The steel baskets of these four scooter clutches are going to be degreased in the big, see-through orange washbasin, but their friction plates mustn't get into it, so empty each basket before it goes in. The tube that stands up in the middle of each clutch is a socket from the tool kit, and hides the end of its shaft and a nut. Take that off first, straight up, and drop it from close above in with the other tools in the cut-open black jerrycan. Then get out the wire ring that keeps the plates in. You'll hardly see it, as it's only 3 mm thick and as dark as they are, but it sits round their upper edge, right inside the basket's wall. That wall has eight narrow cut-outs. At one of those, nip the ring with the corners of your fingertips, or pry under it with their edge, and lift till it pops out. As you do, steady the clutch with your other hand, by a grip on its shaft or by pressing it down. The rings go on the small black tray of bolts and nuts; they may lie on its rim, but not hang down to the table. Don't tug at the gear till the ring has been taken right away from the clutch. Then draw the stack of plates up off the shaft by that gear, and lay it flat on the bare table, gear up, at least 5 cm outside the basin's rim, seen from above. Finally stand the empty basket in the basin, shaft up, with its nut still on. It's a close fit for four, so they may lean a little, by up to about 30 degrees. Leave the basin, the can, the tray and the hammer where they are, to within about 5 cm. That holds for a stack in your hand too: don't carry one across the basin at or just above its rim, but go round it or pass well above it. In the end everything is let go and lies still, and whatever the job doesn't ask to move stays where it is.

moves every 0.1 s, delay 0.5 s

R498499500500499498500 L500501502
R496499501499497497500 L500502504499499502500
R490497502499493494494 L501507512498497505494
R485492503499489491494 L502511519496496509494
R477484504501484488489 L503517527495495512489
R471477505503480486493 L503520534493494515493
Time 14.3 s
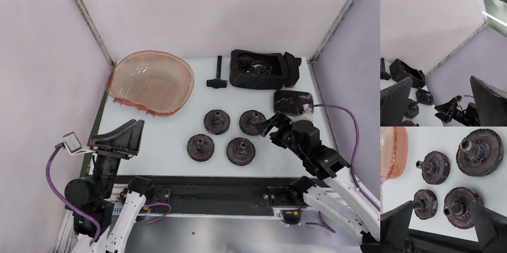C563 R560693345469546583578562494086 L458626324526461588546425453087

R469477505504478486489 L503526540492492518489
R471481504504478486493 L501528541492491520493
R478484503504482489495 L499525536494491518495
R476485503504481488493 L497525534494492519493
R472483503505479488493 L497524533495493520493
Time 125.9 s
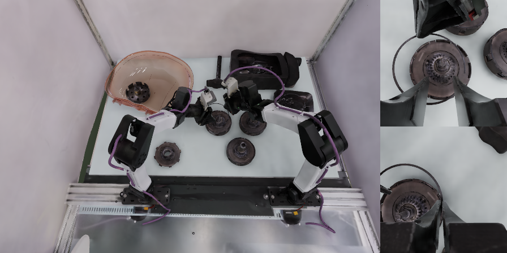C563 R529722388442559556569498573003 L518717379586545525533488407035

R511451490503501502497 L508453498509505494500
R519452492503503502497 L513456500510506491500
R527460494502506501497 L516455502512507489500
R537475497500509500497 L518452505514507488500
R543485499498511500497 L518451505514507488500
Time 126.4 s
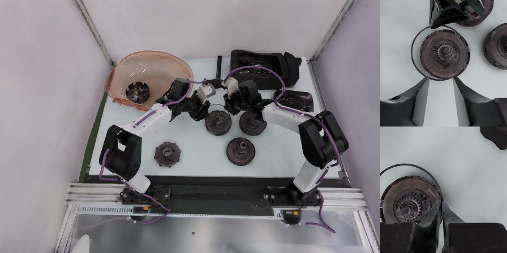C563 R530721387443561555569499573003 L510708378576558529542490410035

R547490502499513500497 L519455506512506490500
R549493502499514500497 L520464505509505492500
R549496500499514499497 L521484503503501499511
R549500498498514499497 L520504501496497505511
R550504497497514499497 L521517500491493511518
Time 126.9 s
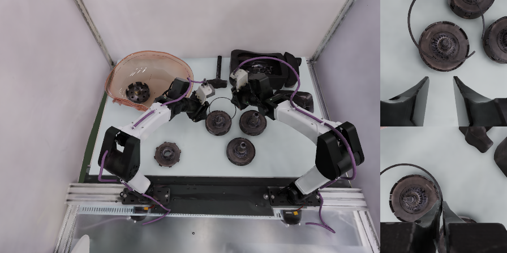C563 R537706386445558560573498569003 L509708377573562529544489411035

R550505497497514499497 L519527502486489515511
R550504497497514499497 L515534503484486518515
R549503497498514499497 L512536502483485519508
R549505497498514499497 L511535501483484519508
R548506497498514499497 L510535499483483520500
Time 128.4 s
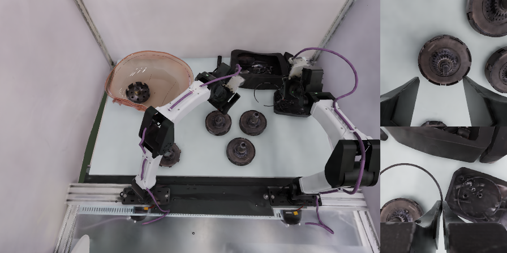C563 R590702395483558579598499522003 L525712385536589528569496427065

R544521504500513499497 L502512494497498502500
R543521505500513499497 L503512495497498502500
R539525505501511499497 L504511496497499501500
R534529504501509499497 L503510497
R527536503501505499497 L501506499
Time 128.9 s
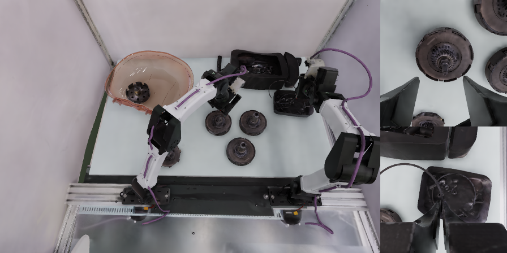C563 R608705397497558581600499504003 L523715383526593525573497432065

R520541501501503499497
R513535499 L501497500
R509530499 L501497500
R506523501 L501497500
R505522501 L500497500
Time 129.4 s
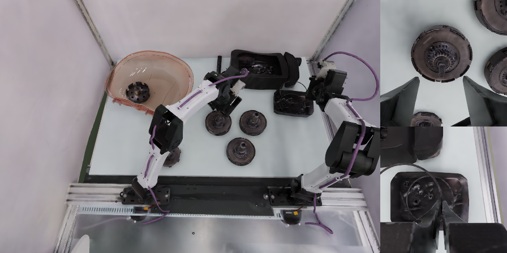C563 R622712400509559580600499490003 L524719382524595522574497433065

R504523499 L500497500
R502522497 L500497500
R501519496 L500497500
R501518496 L500497500
R500519495 L500498500
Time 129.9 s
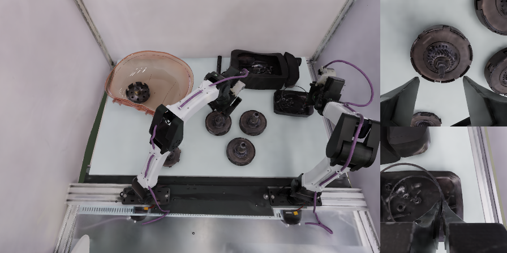C563 R627723400512559580599499487003 L524719381524595522575497433065

R501518495 L500498500
R500517494 L500498500
R500516495 L500498500
R500514494 L500498500
R500514494 L500498500
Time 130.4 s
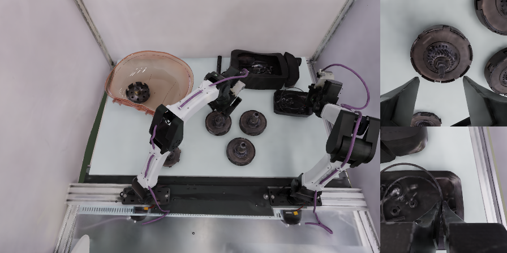C563 R627727401512558581599499487003 L524719381524595522575497433065

R500512493498498500514 L500498500
R500511493498498500509 L501498500
R500512493498499500508 L501498500
R499512493
R499511494 L500498501
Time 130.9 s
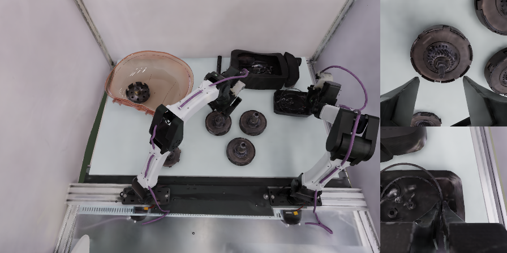C563 R627730401512557581599499487003 L524719381524595522575497433065

R499508496
R500503499
L501498500
hold
hold
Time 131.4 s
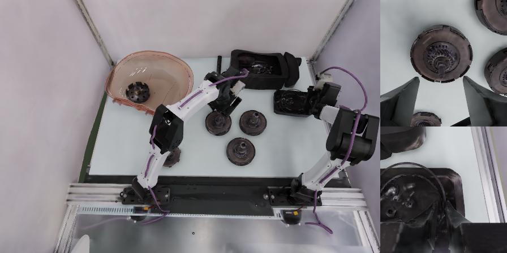C563 R627731400511558581599499487012 L524719381524595522575497433065

hold
hold
R500491499 L500505500
R500481499 L500511500
R500467499 L500520500
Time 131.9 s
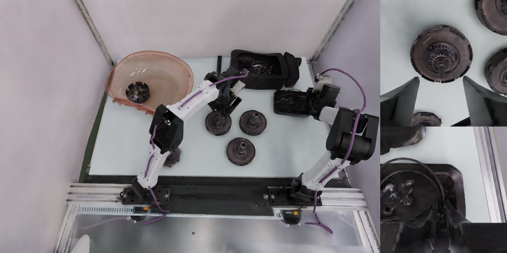C563 R627732400511559580599498488012 L524719381524595522575497433065

R500451500 L499528499
R502436505503500499500 L500532499
R502435506504500498500 L501534500
R501444503 L502535501
R499465498 L501532502
R499479497 L501528502
R499485498 L502520502
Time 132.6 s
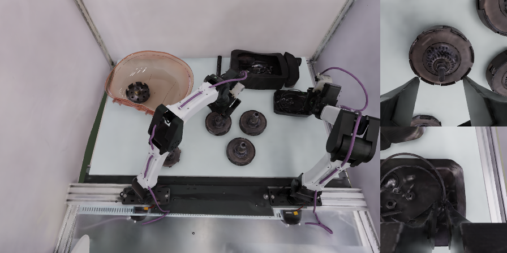C563 R627729398510561578599499488012 L523723381524595522575497433065

R500483500 L502516502
R501481502 L500514500500500501494
R501480503503500499500 L499514499499500501494
R501480503503500499500 L497514498499500502495
R501484503503500499500 L497514497
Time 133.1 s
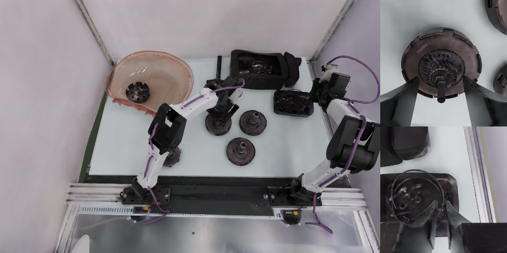C563 R627717400511560579599499488012 L523732381524594522575497433065

R500491501 L497513497
L497513497
R499504499 L497511497498500502492
R500504499 L498509498499500502492
R500504500 L499507499499499501494
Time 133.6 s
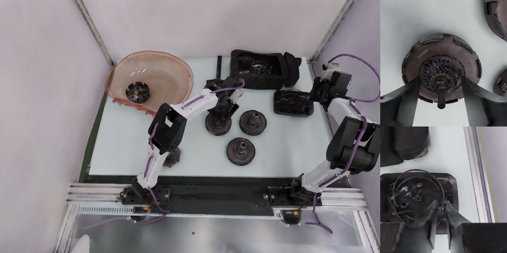C563 R628714400511559580599499488012 L524732382526594524575497433060

R500503500 L499507499
R500503500 L499506499
R500503500 L499505499
R500503500 L500504500499500501460
R500503500 L500504499499500501460
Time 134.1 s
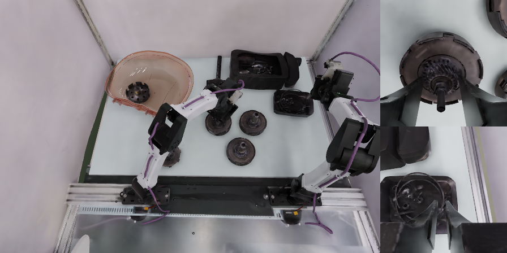C563 R628712400511558580599498488012 L524734381525594523574497433053

R500503500 L499504500499500501460
R500503500 L499504500499500501460
R500503500 L499504500499500501460
R500503500 L499504500
R500503500 L499503500
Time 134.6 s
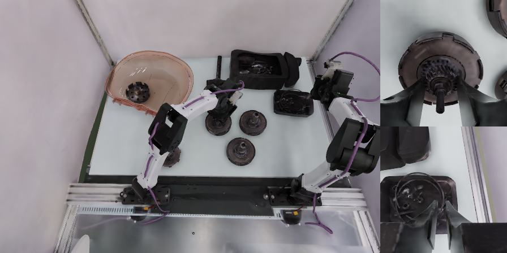C563 R628712400511558580599498488012 L524734381525594523574497433044

R500503500 L500499500
R500503500 L500495500
R500503500 L501485500
R500502500 L501475501
L501461501
L501450501
L501448501502500498490
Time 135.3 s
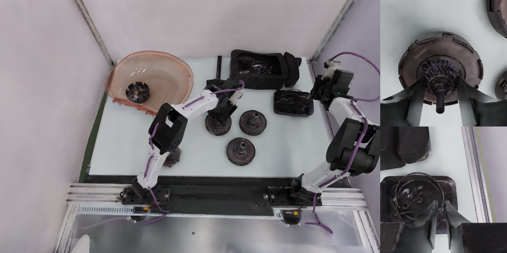C563 R628712400511558580599498488012 L524734381525594523574497433044

L502442502504500496490
L502443502505500495490
L501446502505500495490
L501450502505500495490
L502453502505500495490
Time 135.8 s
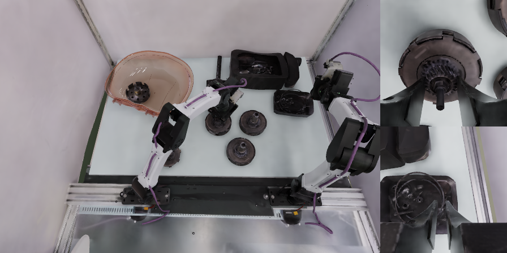C563 R628712400511559580599498488012 L523732381521596518575497433044

L502458502505500495490
L502460502505500495490
L502461502505500495490
L503459502505500495490
L504458503506500495490
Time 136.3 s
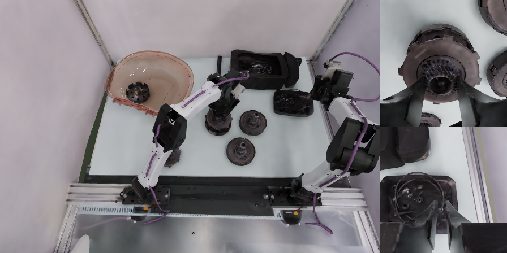C563 R628712400511559580599498488012 L523723381520596518575497434044

L503459503506500495490
L502462502506500495490
L501466502506500495490
L501468501506500495490
L502468502506500494490
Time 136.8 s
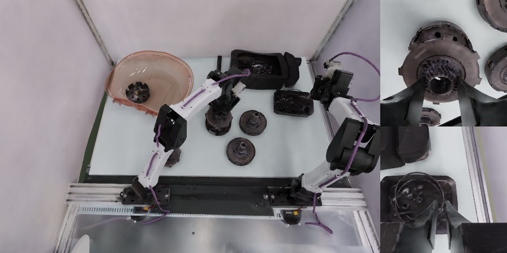C563 R628712400511559580599498488012 L523720381520597517575497434044

L502468503506500494490
L502469503506500494490
L503470502506500494490
L502473501505500495490
L501477501504500496490
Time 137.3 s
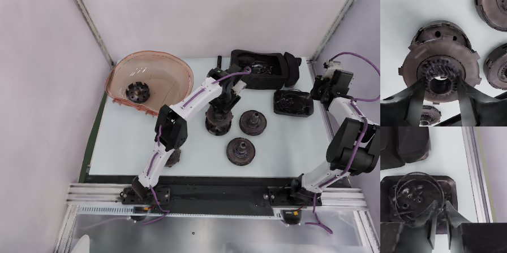C563 R628712400511559580599498488012 L524718381519597517575497434044

L501483501503500497490
L501494501
L500503500
L500508500
L500508500
L500508500
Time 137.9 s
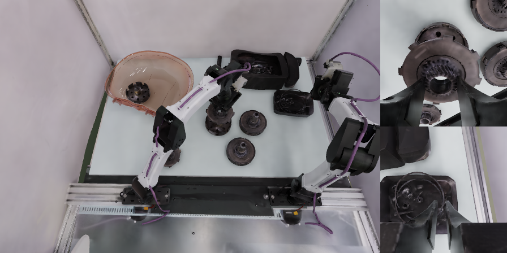C563 R628712400511559580599498488012 L524711382523595521574497433044

L500508501
L500508501
L500507500
L501507500
L501507500
L498507497
L496507495
L491506486
L487498479
L482486472503500497490
L479477466505500495490
L475479458503500497490
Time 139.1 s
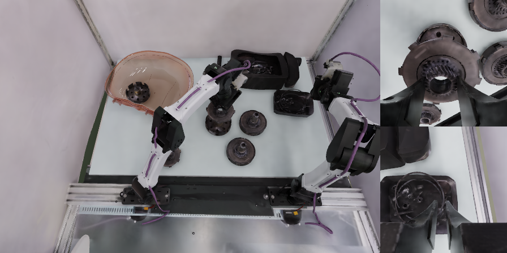C563 R628712400511559580599498488012 L524710381524595522574497433044

L477483460503500497490
L481486465504499496490
L481489468504499496490
L480493469504498496490
L480495470504498497490
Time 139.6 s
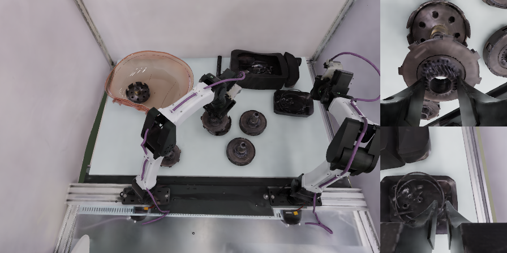C563 R628712400511559580599498488012 L517714371521596519574497433044

L485504477504498497490
L489513484503499498490
L496527494503499498490
L500536500503499498490
L504540504504499498490
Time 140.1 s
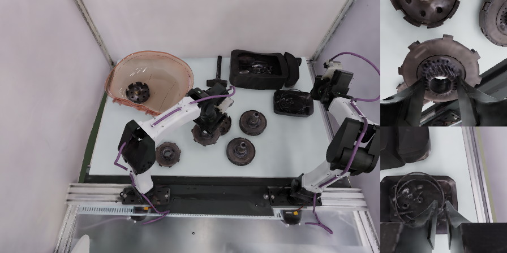C563 R628712400511559580599498488012 L507711355522596519574496433044

L506540507504499497490
R497501498500499500500 L508538509505499496490
R494500496500498500500 L508539509504499497490
R486499491499495499505 L507536508503499498490
R478495487498493499505 L506533507
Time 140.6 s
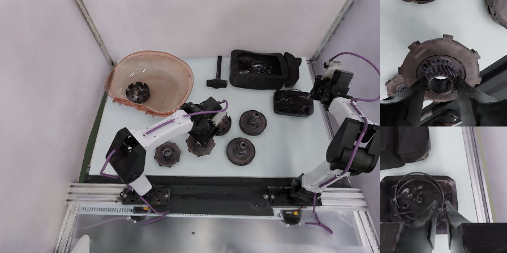C563 R628712400511559580599498488012 L502721347522596518574496433044

R469489481498489498511 L505524507
R460484476498486497508 L505517506
R454484473497484497512 L504511505
R453488471496484497507 L503509504
R454492469494484498511 L501508502
